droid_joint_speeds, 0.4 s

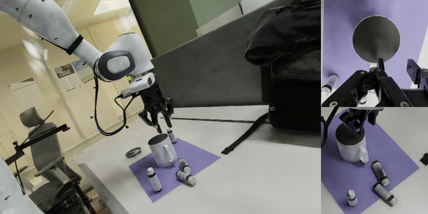R joints -13 16 5 -134 6 148 81, 515 -59 138, 0 6 -100, 100 -6 0, 42. Camera 174 -697 364, 48 85 -20, 76 -52 -38

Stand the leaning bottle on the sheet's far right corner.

[-0.50, 0.11, 0.07, 0.08, 0.57, -0.29, -0.91, 0.53]
